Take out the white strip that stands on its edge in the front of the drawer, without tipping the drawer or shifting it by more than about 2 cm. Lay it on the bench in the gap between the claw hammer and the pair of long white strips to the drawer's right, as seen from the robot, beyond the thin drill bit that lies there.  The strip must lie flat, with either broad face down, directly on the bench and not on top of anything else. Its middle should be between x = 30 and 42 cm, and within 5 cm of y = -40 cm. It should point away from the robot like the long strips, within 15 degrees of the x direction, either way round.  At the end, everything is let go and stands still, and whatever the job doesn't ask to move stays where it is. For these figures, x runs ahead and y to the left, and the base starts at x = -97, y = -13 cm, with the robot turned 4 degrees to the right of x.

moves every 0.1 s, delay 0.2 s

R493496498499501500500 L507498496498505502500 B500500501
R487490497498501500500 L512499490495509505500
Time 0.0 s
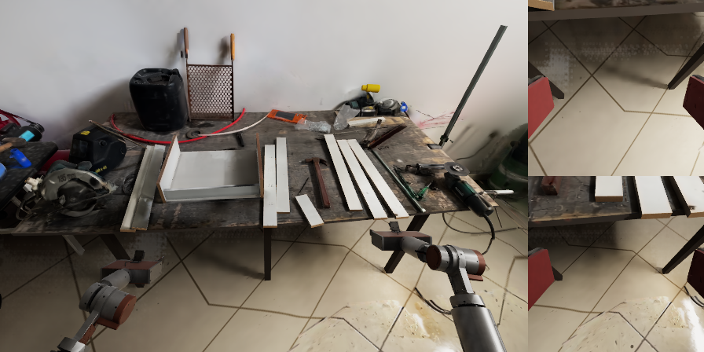C541 R610697392504567575600497498084e610659254 L396713373501568573600500498084e387662235 E500541

R477485495497502501500 L521496485493514507500
R470481494496503501500 L527495480491519509500
R466479493495502501500 L529494479490521510500
R466479493495503501500 L530494479490521510500
R467480493495503501500 L529494480490520510495
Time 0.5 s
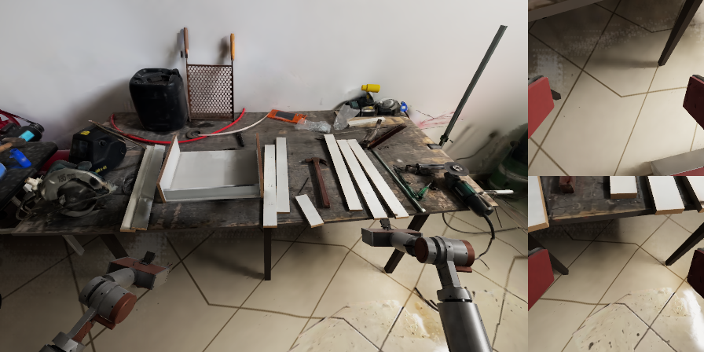C541 R599691389505571570600498496084e602659257 L408710366511576564596509472084e378661239 E500541

R467480493495502501500 L529494480490520510495
R467479493496503501500 L529493480490520509500
R467479494496503502500 L529493480490520509500
R467480494495503502500 L528493481491520510500
R467479493495503501500 L528493481491521510500
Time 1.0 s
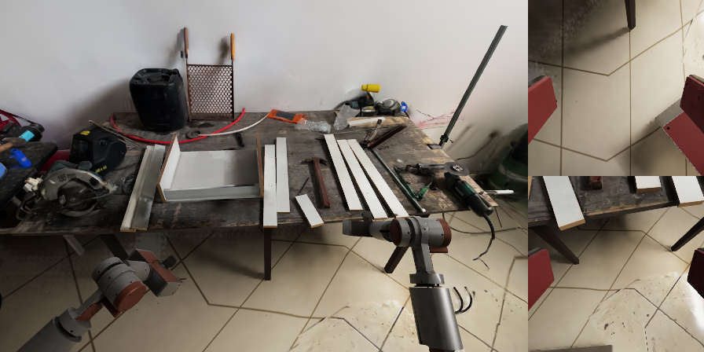C541 R580681385506578563600499491084e587657264 L426706355518588543575516435080e371657254 E500541

R474483495497502501500 L528493481491520510495
R481488497498501501500 L528492481491520510495
R491493498e501497508 L529492480490521510500
R499497500e509500505 L528492481490520510500
R504499501 L529492482491520510500
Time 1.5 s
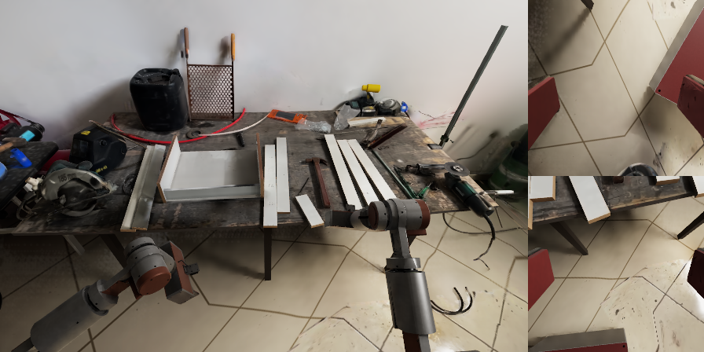C541 R565673382506582557599500489084e577653271 L443701344514597520540513409076e377653274 E500541

R503499500 L529493482491520509500
R502500500 L521494485493515508500
L514495490495511506500e530499506
Re507500503 L506499494497506503500e520503498
Re507500503 L501501497
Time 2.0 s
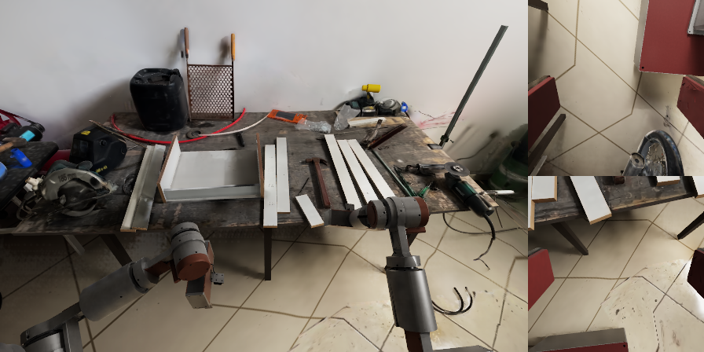C541 R565672382507582557599500488084e579653272 L459697335503600502504502400076e392647289 E500541

L495502499
L495502500
L495502499
L497501499
hold
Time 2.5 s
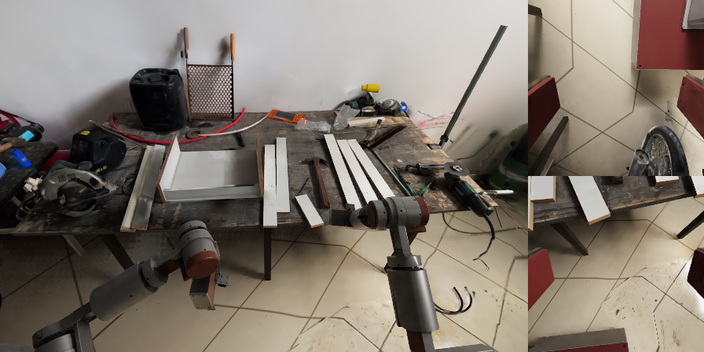C541 R566672382507582557599500488084e580653272 L461697334502600500500500400076e397648289 E500541

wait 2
B505501500
B510501501
B515501501
B518502501
B519502501
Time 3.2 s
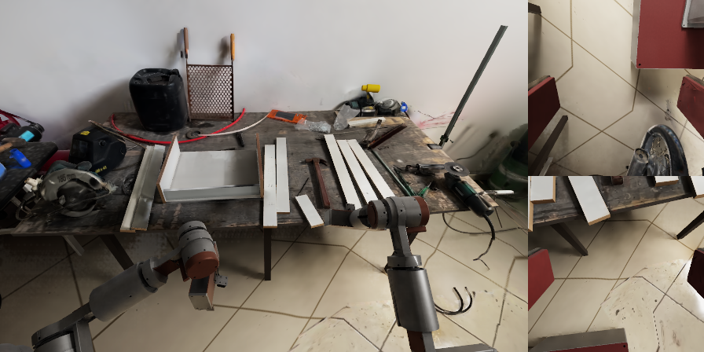C541 R566672382507582557599500488084e580653273 L460697334501600500501500400076e397648289 E500541

B520502501
B520503501
B520503501
B520503502
B520503502
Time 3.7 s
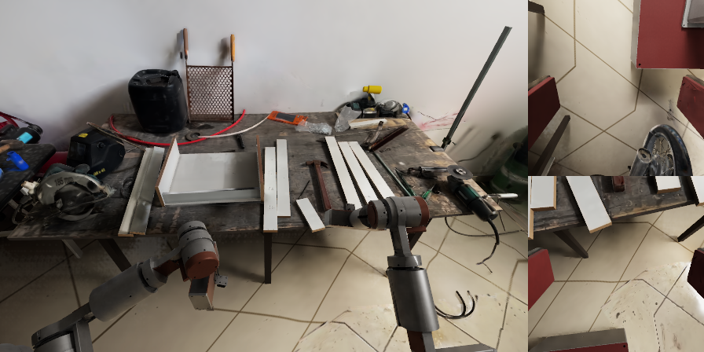C541 R566672382507582557599500488084e580653272 L460697334501600500501500400076e397648289 E500541

B520503501
B519503501
B519503501
B519503502
B520503502
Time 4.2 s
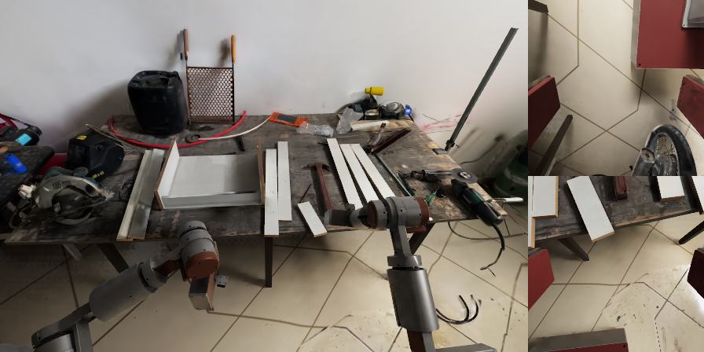C541 R566672382507582557599500488084e580653272 L460697334501600500501500400076e397648289 E500541

B520503502
B520503501
B520503501
B520503501
B520503502
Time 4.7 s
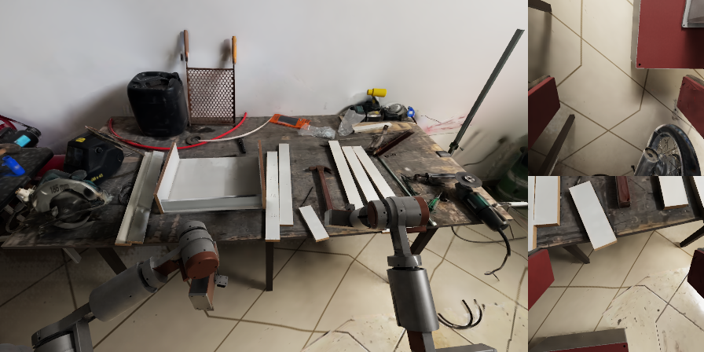C541 R566672382507582557599500488084e580653272 L460697334501600500501500400076e397648289 E500541

B520503502
B519503502
B519503501
B519503501
B520503501
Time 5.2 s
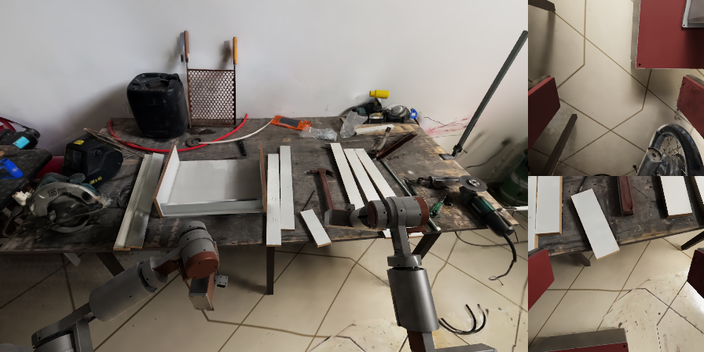C541 R566672382507582557599500488084e580653272 L460697334501600500501500400076e397648289 E500541

B520503501
B520503502
B520503502
B520503501
B520503501
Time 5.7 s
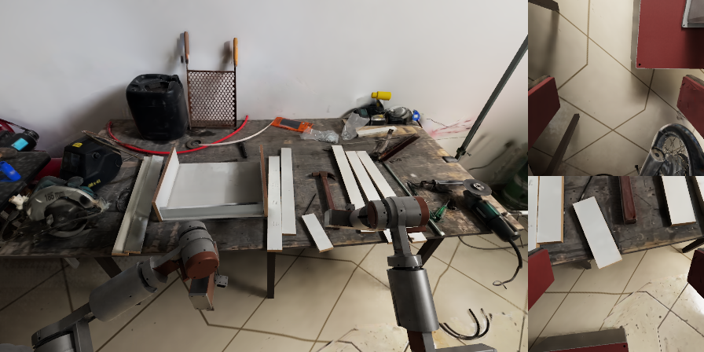C541 R566672382507582557599500488084e580653272 L460697334501600500501500400076e397648289 E500541

B520503501
B520503502
B519503502
B519503502
B519503501
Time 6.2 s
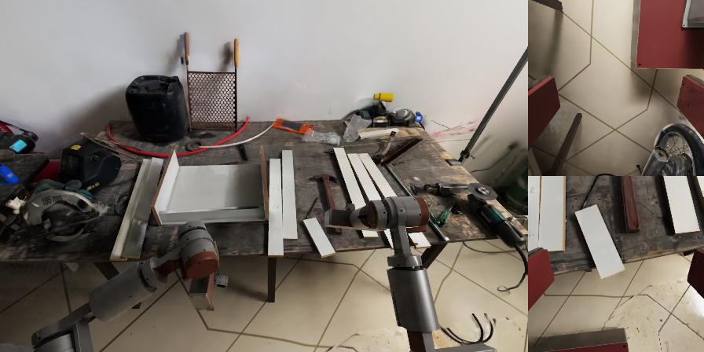C541 R566672382507582557599500488084e580653272 L460697334501600500501500400076e397648289 E500541

B520503501
B520502501
B520502501
B520503502
B520503502
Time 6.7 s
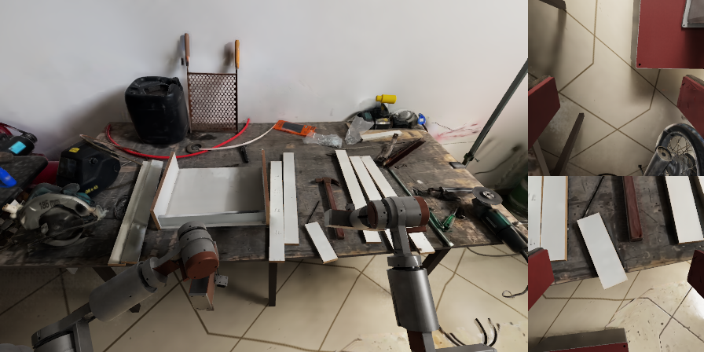C541 R566672382507582557599500488084e580653272 L460697334501600500501500400076e397648289 E500541

B520503501
B520503501
B520503501
B519503502
B519503502
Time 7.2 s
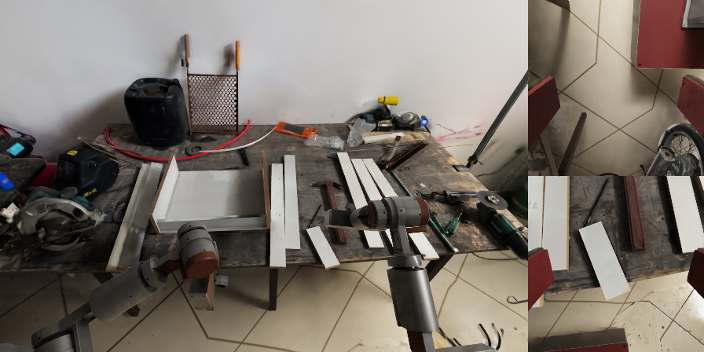C541 R566672382507582557599500488084e580653272 L460697334501600500501500400076e397648289 E500541

B519503502
B520503501
B520503501
B520503501
B520503501
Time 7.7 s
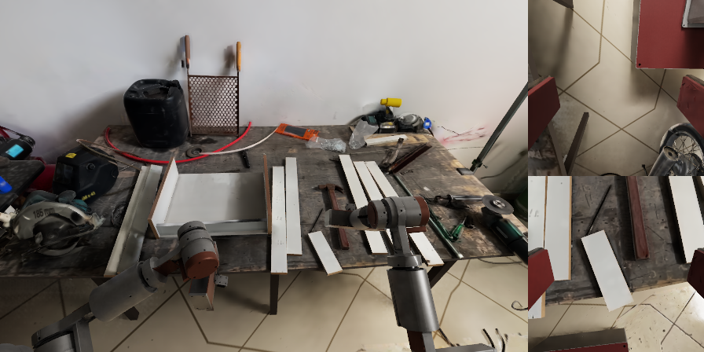C541 R566672382507582557599500488084e580653272 L460697334501600500501500400076e397648289 E500541

B520503502
B520503502
B520503502
B520503501
B519503501
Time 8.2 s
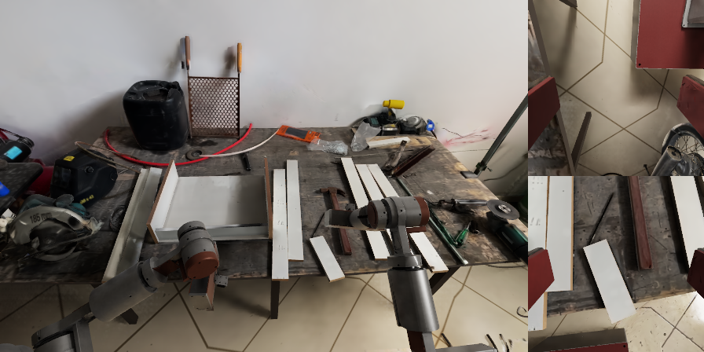C541 R566672382507582557599500488084e580653272 L460697334501600500501500400076e397648289 E500541

B519503501
B519503501
B520503502
B520503502
B520503502
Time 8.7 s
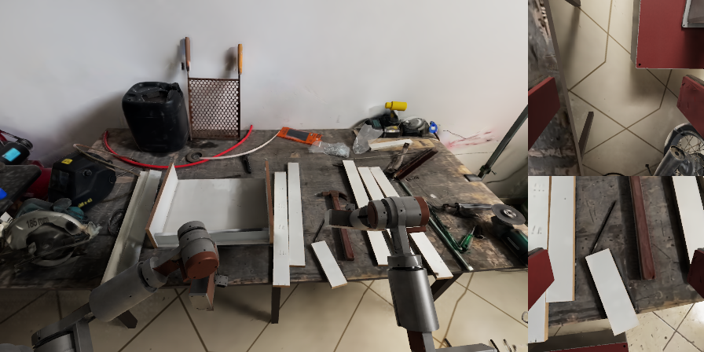C541 R566672382507582557599500488084e580653272 L460697334501600500501500400076e397648289 E500541

B520503501
B520503501
B520503501
B520503502
B520503502
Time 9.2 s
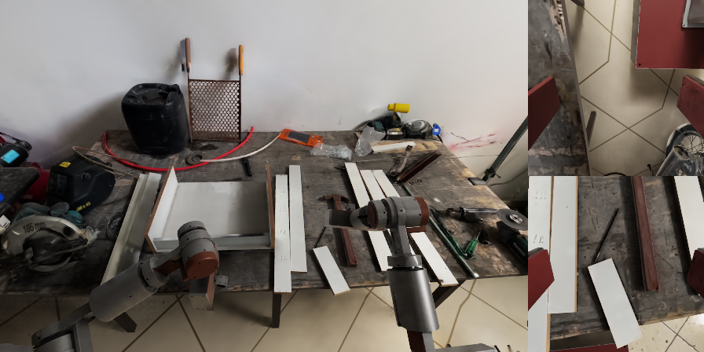C541 R566672382507582557599500488084e580653272 L460697334501600500501500400076e397648289 E500541

B519503502
B519502501
B519502501
B520502501
B520503502
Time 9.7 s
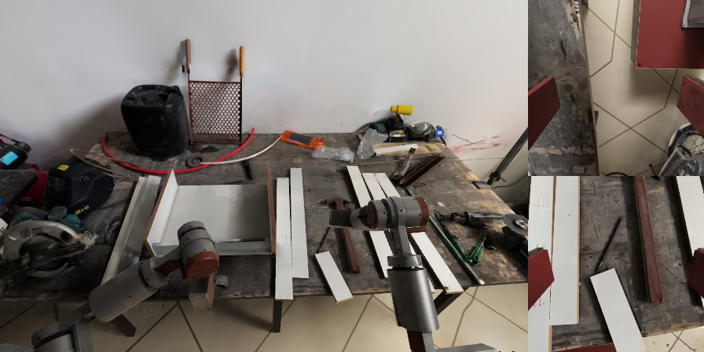C541 R566672382507582557599500488084e580653273 L460697334501600500501500400076e397648289 E500541

B520503502
B520503501
B520503501
B520503501
B520503502
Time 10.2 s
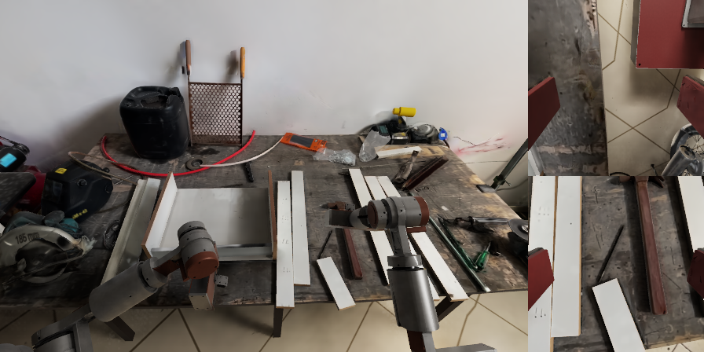C541 R566672382507582557599500488084e580653272 L460697334501600500501500400076e397648289 E500541

B520503502
B520503501
B519503501
B519503501
B519503502
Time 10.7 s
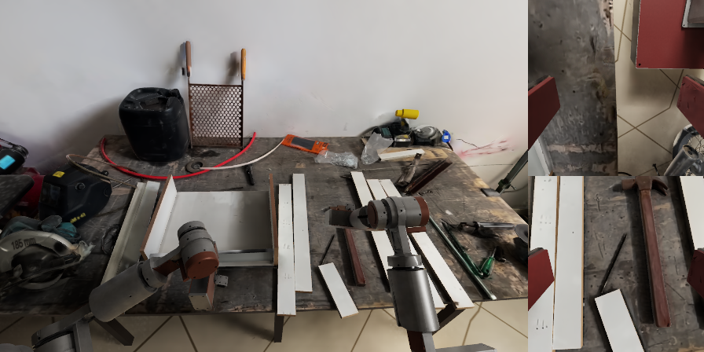C541 R566672382507582557599500488084e580653272 L460697334501600500501500400076e397648289 E500541

B520503502
B520503502
B520503501
B520503501
B520503501
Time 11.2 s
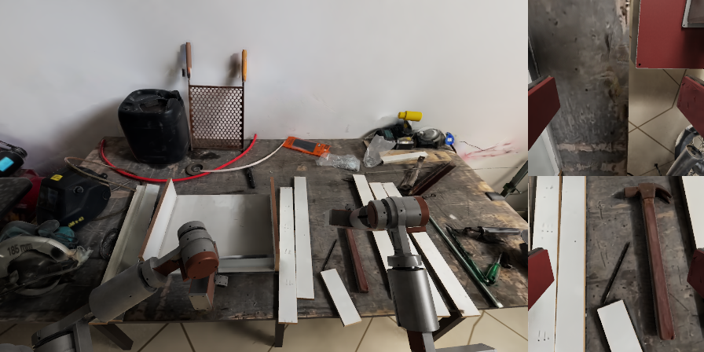C541 R566672382507582557599500488084e580653272 L460697334501600500501500400076e397648289 E500541

B520503501
B520503502
B520503502
B519503502
B519503501
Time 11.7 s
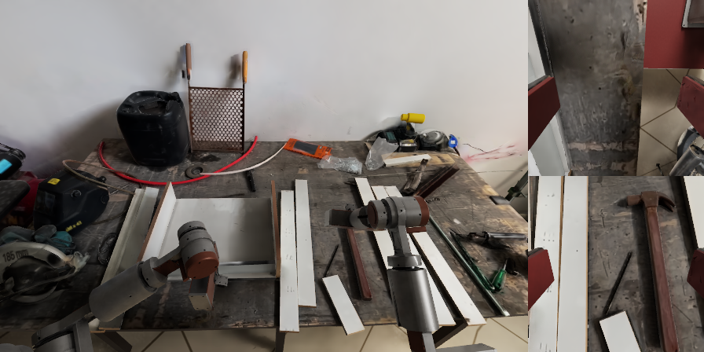C541 R566672382507582557599500488084e580653272 L460697334501600500501500400076e397648289 E500541

B519503501
B520503501
B520503502
B520503502
B520503502
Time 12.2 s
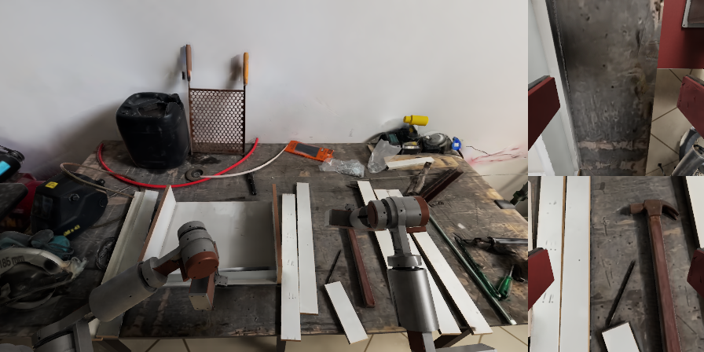C541 R566672382507582557599500488084e580653272 L460697334501600500501500400076e397648289 E500541

B520503501
B520503501
B520502501
B520502501
B520503502
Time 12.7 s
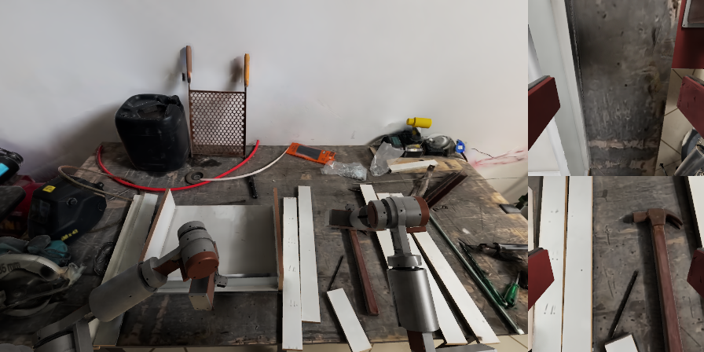C541 R566672382507582557599500488084e580653272 L460697334501600500501500400076e397648289 E500541

B520503502
B520503502
B520503501
B519503501
B519503501
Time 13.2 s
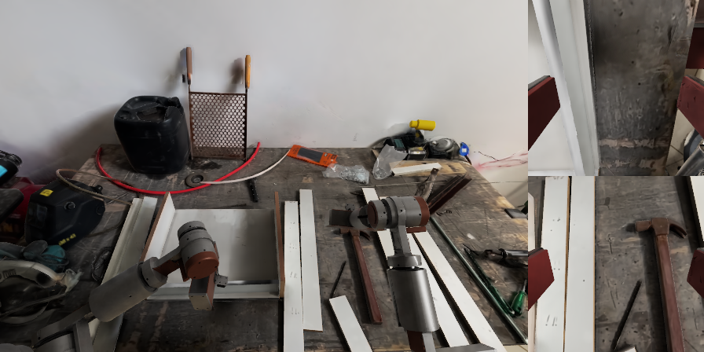C541 R566672382507582557599500488084e580653272 L460697334501600500501500400076e397648289 E500541

B519503502
B520503502
B520503502
B520503501
B520503501
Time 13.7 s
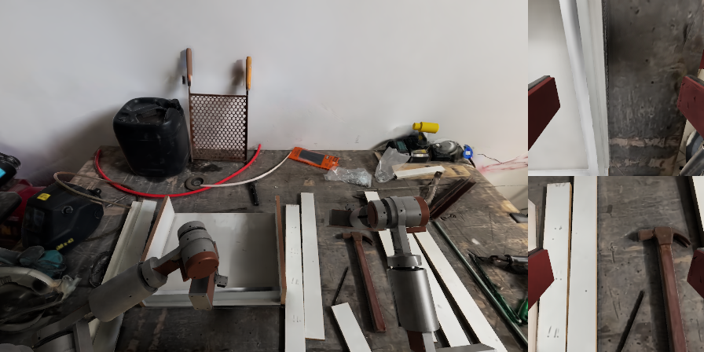C541 R566672382507582557599500488084e580653272 L460697334501600500501500400076e397648289 E500541

B520503501
B515502501
B510502501
B505502501
hold
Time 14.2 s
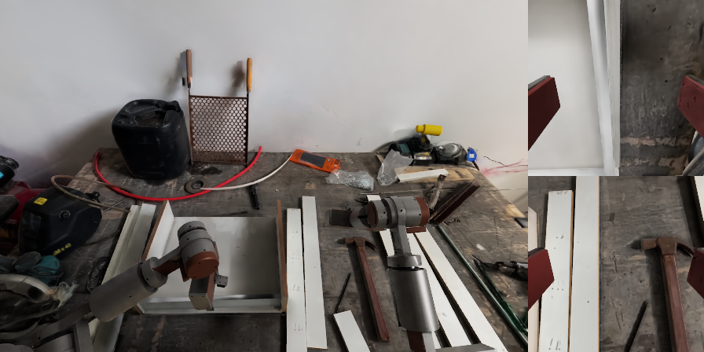C541 R566672382507582557599500488084e580653272 L460697334501600500501500400076e397648289 E500541

hold
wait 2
L499508504
L498516507500499500500
L498528508500498500500
L498537508500497500500e507509486
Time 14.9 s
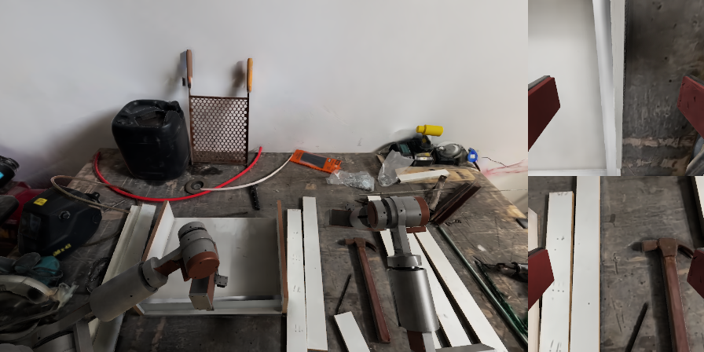C541 R566672382507582557599500488084e580653272 L460700334501600500501500400076e397648288 E500541

L498534503e509510484
L500528499
L500520500
L500514500
L500510500
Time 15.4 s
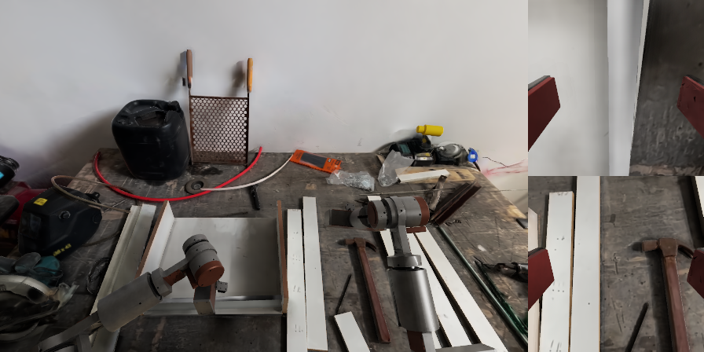C541 R566672382507582557599500488084e580653272 L458716337501600500505500400076e398651283 E500541

L500507500e507503493
L500503500500500500460e507503494
L500501499500500500460
L500500500500500500460
L500500500500500500460
